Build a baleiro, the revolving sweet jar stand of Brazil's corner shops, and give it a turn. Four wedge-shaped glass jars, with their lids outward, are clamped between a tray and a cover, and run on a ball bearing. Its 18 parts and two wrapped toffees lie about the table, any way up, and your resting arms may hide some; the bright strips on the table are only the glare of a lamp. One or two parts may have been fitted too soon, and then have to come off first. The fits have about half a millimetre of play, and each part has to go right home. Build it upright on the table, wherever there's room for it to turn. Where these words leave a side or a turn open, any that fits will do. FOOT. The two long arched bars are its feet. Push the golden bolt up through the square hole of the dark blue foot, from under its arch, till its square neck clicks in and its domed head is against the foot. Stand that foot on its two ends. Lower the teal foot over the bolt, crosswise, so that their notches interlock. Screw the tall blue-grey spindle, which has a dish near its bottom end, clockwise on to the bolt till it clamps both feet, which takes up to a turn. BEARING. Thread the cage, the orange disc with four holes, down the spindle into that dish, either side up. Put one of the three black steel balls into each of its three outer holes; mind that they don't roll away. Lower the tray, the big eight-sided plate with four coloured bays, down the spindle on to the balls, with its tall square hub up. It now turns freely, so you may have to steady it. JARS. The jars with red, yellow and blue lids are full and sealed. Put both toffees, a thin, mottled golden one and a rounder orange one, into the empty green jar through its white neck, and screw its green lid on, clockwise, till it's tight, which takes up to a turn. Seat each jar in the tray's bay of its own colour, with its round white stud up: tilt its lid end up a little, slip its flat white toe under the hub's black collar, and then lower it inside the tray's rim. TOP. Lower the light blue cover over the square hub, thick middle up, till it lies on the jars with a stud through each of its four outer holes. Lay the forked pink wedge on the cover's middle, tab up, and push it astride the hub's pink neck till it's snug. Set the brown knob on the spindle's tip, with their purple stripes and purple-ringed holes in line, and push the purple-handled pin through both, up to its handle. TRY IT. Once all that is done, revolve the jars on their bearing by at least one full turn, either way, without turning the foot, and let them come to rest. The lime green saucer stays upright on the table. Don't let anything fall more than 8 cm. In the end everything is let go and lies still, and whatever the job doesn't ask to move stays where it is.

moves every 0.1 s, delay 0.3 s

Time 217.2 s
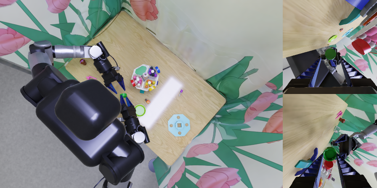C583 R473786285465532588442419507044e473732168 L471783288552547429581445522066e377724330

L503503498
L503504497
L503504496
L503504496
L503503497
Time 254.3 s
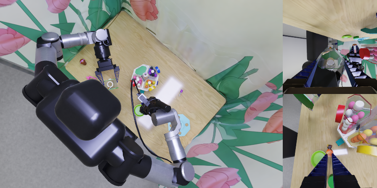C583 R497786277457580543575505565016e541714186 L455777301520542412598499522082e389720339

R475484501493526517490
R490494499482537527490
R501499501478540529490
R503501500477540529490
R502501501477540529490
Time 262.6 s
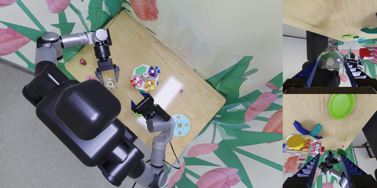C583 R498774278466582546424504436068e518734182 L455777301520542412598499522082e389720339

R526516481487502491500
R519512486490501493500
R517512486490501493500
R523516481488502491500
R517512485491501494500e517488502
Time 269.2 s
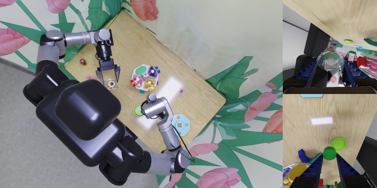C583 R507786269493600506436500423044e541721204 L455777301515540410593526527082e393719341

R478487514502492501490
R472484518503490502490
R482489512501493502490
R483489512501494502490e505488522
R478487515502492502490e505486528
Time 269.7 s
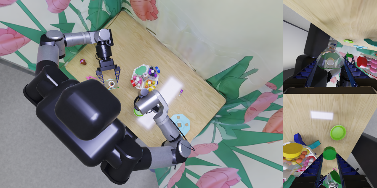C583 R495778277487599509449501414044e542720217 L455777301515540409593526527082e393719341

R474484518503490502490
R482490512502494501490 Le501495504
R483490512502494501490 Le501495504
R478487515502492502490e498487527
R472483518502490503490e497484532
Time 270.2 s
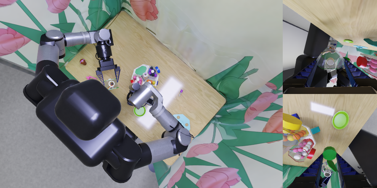C583 R485773284483598510460502409044e542717229 L455777301515539409593526527082e394719341

R484490512501494501490
R483490513502494501490
R478487515502492502490
R476486516502491503490
R483489513502494502490e495487519
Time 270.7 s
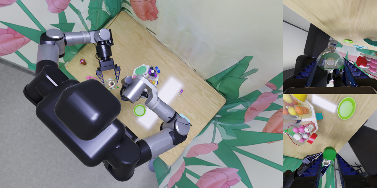C583 R474767290478597510472504404044e539713240 L455777301515540409593526527082e394718342

R485493511502496501490e497488515
R487498508501496500490
R488499507501496501490
R491499507501497501490
R492499505
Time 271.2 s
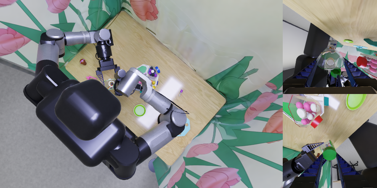C583 R464763296474596510483506402044e536710249 L455777301515540409593526527082e394718342

R494499504500498501490
R495499504
R495499504500499500490 Le501495503
R494499504501498500490 Le502495503
R495500503
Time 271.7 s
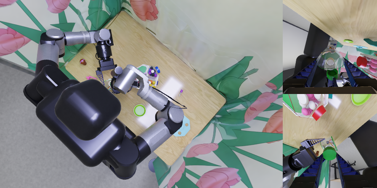C583 R461762299472596510487506401044e533709252 L455777301515540410593526527082e394717342

R497500502
R499499501506478498490
R500499501513457496490e501489507
R500500502514452496490
R501500501514452495490
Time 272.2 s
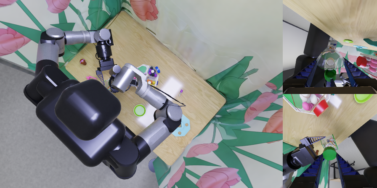C583 R459762299472595510503511401044e532708254 L455777301515540410593526527082e394717343

R501500501514452495490
R499500500514451495490
R500500501514451495490
R500499501515452495490e495496506
R500500501515452496490e496498505
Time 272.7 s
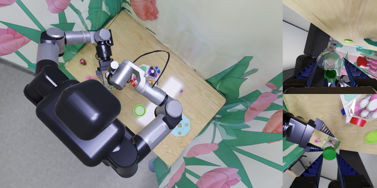C583 R459762300471595509586530458044e531703258 L455777301515540409593526527082e394716343

R499499499514451496490
R499499499514451495490
R499499500515451495490
R499500500515451495490
R500500500514451495490
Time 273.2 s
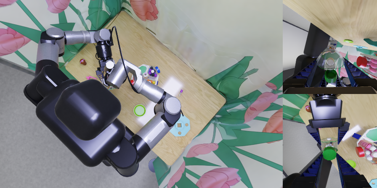C583 R459762300471595508584521550044e530699261 L455777301515540410593526527082e394716343

R500500499514451495490
R501499500515452495490e503500498
R501499500515451495490e504502496
R500499499514451495490
R500500500508473498490
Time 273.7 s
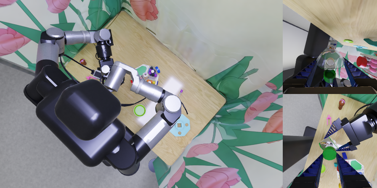C583 R459762300473596508508494599044e530696261 L455777301515540410593526527082e394716343

R500500499502494499490
hold
hold
hold
hold
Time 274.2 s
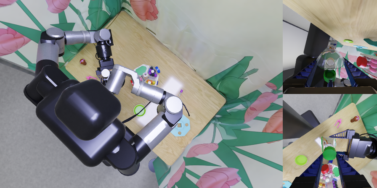C583 R458762300473596508476485596044e532696260 L455777301515540410593526527082e394716343

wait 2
R500503500500500501490
R500507500499500502490
R500509500
R500509501499500502490
R499508501
R499508501
R499507501
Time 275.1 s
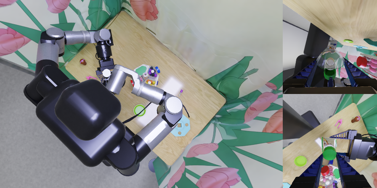C583 R458765300471595507475485596044e532698260 L455777301515540410593526527082e394716343

R498506501
R499504501
R499505501
R498506501
R498505500
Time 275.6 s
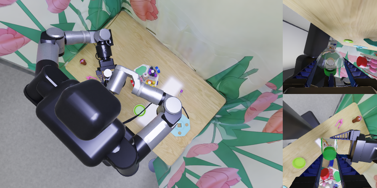C583 R457768300470595507475485596044e531700259 L455777301515540410593526527082e394716343

R499502500
hold
hold
hold
R500501501
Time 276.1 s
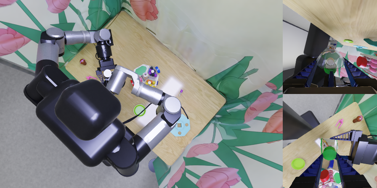C583 R457769300470595507475485596044e531701259 L455777301515540410593526527082e394716343

R500501501
R499501500493521502490
R499501500486543504490
R500501501484549504490
R500501501484549504490
R500500501484549504490
R500500501484549504490
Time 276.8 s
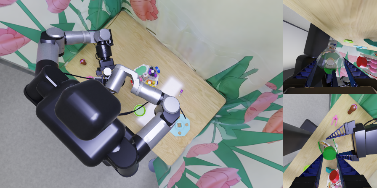C583 R457770300470595507525501597044e529703260 L455778301515540410593526527082e394716343

R499500501484549504490e494515496
R500501501484550504490
R500501501484550505490
R500501501484549505490
R500501501484549504490
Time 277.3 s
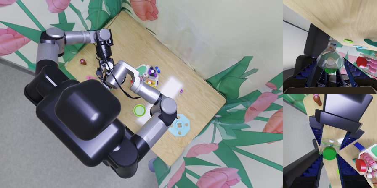C583 R457770300469595507593529525044e526710258 L455778301515540410593526527082e394716343

R500500501484550504490e502505494
R501500501484550504490e504504493
R501501501485548503490
R500501501485549504490
R501501501485549504490
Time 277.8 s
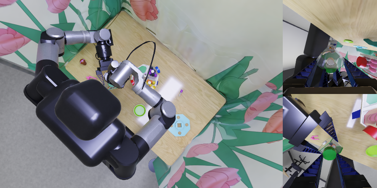C583 R456771300468595507574530440044e526715255 L455777301515540410593526527082e394716343

R501500500491527502490e502503495
R501500500498506500490e503497500
hold
hold
hold
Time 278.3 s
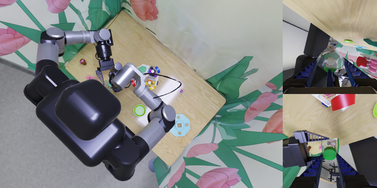C583 R456771300469595508525516405044e526719252 L455777301515540410593526527082e394716343

hold
R501501500494519502490
R501501500488537503490
R501501500486542503490
R500501500486541503490e501504495
R500500500487541504460e503502495
R501501499487541503460
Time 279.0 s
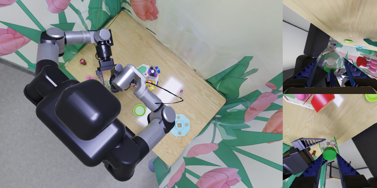C583 R456771300469595508474500403046e525721250 L455777301515540410593526527082e394716343

R500500500493524502460
R499499500498506501460
R499499501500500500460
hold
hold
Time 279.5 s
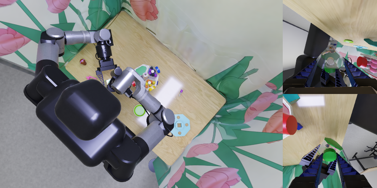C583 R457771300470595508436486424045e525723248 L455777301515540409593526527082e394716343

hold
R500499501500501501514
R500499501500501501509
R500499501500500500508
hold
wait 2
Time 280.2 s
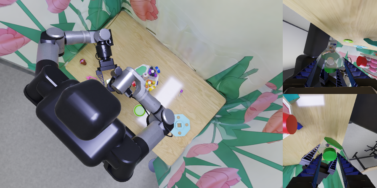C583 R456771301469595509436486425053e525723248 L455777301515540409593526527082e395716343

R505487498 L499499503501505497490
R509472497 L498497507502510493490
R510470500 L499496508502510493490
R519484493e524478495 L499497508502509494490
R528495486500500498500e532478485 L499497508502510493490
R531499485500500496500 L499497508502510493490
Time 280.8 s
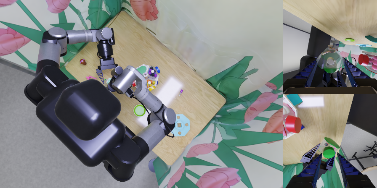C583 R459763299470595508436486424053e528720248 L455776303509541409597518518082e399716344

R527503484 L499497507502509493490
R529507483500500498500 L498497507502509493490
R529508482499501497500e520490474 L498497507502510493490e516489506
R518505488e516487484 L499498505502507496490e513489506
R520506488 L499499507502506497490
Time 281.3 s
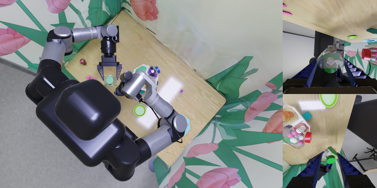C583 R474764291473596507435488425053e539713240 L454774307499543410600504501082e406715345

R525507484500499498500 L498498507502508495490
R530509482499501497500 L499497507502510493490
R518505488 L499498505501506495490
R519505488500500499500 L499499505501506496490e509489504
R525507485500500498500 L497498507502509495490e512487505
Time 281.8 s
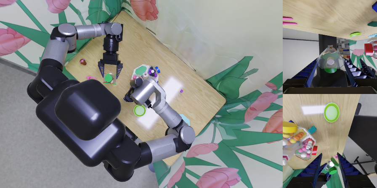C583 R487768284477597506435489425053e546710228 L454773310490547412599494485082e412712347

R531509482500501497500 L498497510504510494490
R519505489 L498498506502506496490
R519505489500500498500 L499498505501506496490
R525507485 L498498506501509494490
R531509482499501498500 L499496508502510493490e510487504
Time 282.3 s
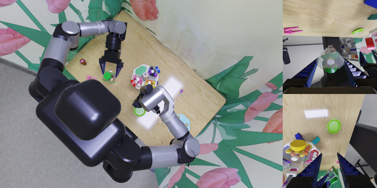C583 R498771276481598506434491426053e550707215 L454772313484551415595485473082e416707348

R520506488 L499498505502506496490e507486504
R520506489500501498500 L499499506502506496490
R525507485500500498500 L498498506502509494490
R531509482499500497500 L500497507502510493490
R521506489 L500497505501507496490
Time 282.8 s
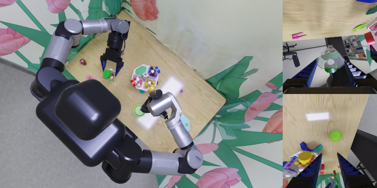C583 R510775269483598505434493425053e551703205 L453771315478555419589476460082e420704349

R520506489500501498500 L502498504501506496490e509489501
R526507485500501498500 L504499506502508494490e511487501
R532509481499501497500e496494478 L504500508503510493490
R521506488e497499486 L503500504502507496490
R520506488499501498500 L504500504501506496490
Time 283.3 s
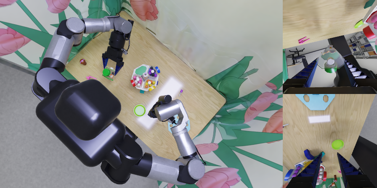C583 R524779261488599504434495425053e551699195 L454769318472560425577468445082e424700349

R527508485 L505500505502508494490
R532509482500501497500 L506499506502509493490e511488500
R522506488 L504499504501507495490e509488500
R521506488499501498500 L503500505502507496490
R527507485499501498500 L505500505502508494490
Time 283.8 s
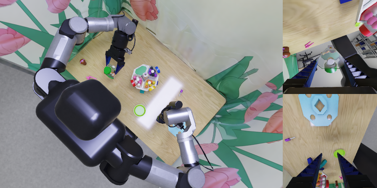C583 R536782254491600503434497425053e550696188 L457769320470565430566462435082e428698348

R532509482499501497500 L507499506502510493490
R521506488 L505499503501507495490
R520506488500501498500 L505499503501506495490
R527507485 L506500505502508494490e508488499
R532509481499501497500e496500491 L508499506502510493490e509486499
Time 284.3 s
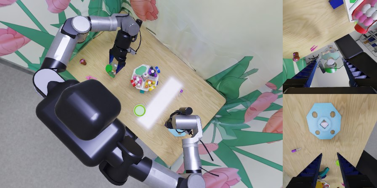C583 R547786247495600502433498426053e549692183 L459769322467570437553458426082e432693348

R522506488499501497500e497503495 L503499505502507496490
R518510489 L503500504502507495490
R523517487500500498500 L505500506502510493490
R525519485 L507499506502510493490
R513511491 L510499506502512491490
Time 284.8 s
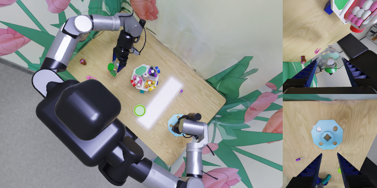C583 R560791239499600502433500426053e548692180 L462769325466576444535455418082e435689347

R504503497 L511499507503515489490
L512498508503515489490e503485500
L512498508503515489490e502485500
L510498509503515489490
L510499509503516489490
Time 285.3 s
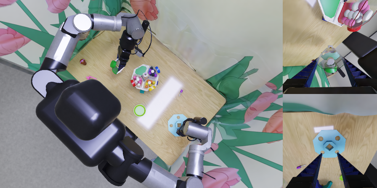C583 R565795236500600501433501426053e547693180 L468769328469584456506455411082e435685347

L512499507503516489490
L514499505503516488490
L516500503503515488490
L518501500503515489490
L520501497502516489490
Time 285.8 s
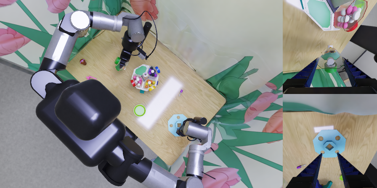C583 R565795236500600501433501426053e547693180 L473769332475591467475462411082e435681348

L521502497502516489490
L521502496503516489490
L521502496503516489490
L521502496503517489490
L520502496503516489490
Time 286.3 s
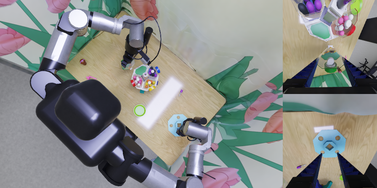C583 R565795236500600501433501426053e547693180 L483770332486597478445474421082e435679348

L520502495503516490490e499506501
L518501497502514491490e498507501
L512502496501509494490
L508504497501506496490
L507506496501505496490
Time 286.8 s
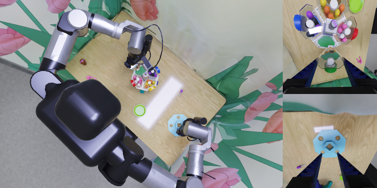C583 R565795236500600501433501426053e547693180 L494771330500599485420491440082e436679348

L506506496500504497490
L504505497500503498490
L504505498501503498490
L503505499501503499490
L502505497500503499490
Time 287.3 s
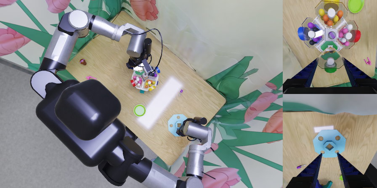C583 R565795236500600501433501426053e547693180 L497773329505599486416496446082e436681347

L503505499500502498490
L502503500
hold
hold
hold
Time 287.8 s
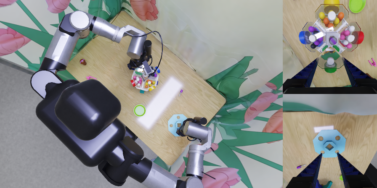C583 R565795236500600501433501426053e547693180 L499774328507599486414499449082e436682347

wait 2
L499504499
L498506498499500500490
L499507496
L501507496498500500490
L503504495
L503501495
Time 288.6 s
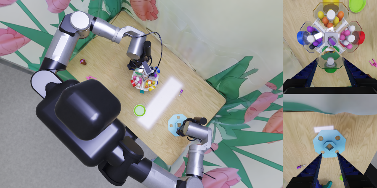C583 R565795236500600501433501426053e547693180 L499776327507599485414499450082e436683347

L504500493
L504500494
L503500496
L501501499498499498490
L500502501496499497490
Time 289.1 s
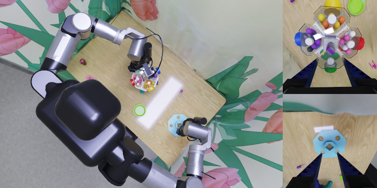C583 R565795236500600501433501426053e547693180 L500777325507598484413498450082e437684347

L499502501494499497490
L499502501494499498490
L499503502494499497490
L499503502495499497490
L499502501497499499490
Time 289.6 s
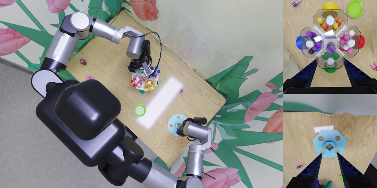C583 R565795236500600501433501426053e547693180 L500778325512597477414498450082e434686348

hold
hold
hold
hold
R500500500500500500526 L499501500500500500520
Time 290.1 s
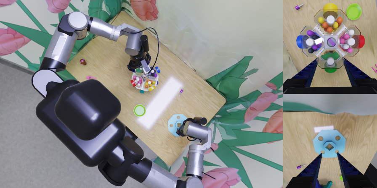C583 R565795236500600501433501426053e547693180 L500779325514595473414498449082e432687349

R500500500500500500526 L499501500500500500520
R500500500500500500516 L500500500500500500517
hold
hold
hold
hold
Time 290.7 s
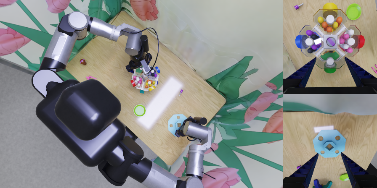C583 R565795236500600501433501426079e547694180 L500779325514595473414498449100e431687349

R499511501 L498488503
R499520501 L497478506
R498516500 L499481505
R500511499499501499500 L499485503
R501509500 L498486502
R500508500 L499485503
R501506501 L499488502e495501502
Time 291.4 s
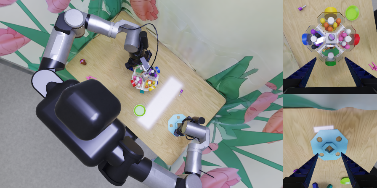C583 R565801237500600501432501426079e547698181 L499772327513595474414498449100e430684350

R501505500 L499491502e495503501
R501505500 L500496500
R501506500
R500506500
R501506500
